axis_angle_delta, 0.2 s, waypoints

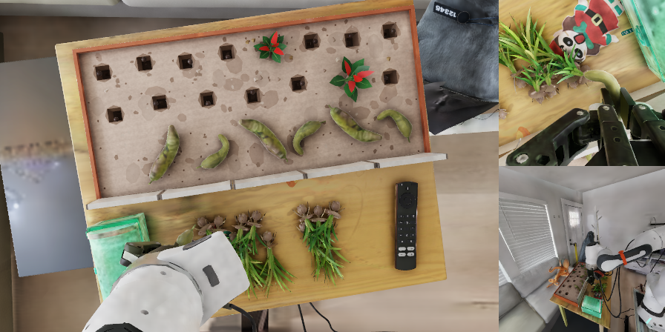R 440 171 142, -1 -1 -100, 29 96 -1, 13. Camera 602 102 777, -6 -5 -100, 0 -100 5

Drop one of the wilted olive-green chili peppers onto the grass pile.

position: -2.6 -1.8 -3.5; rotation: 0.34 -0.44 0.83 0.8; gripper: 0.0
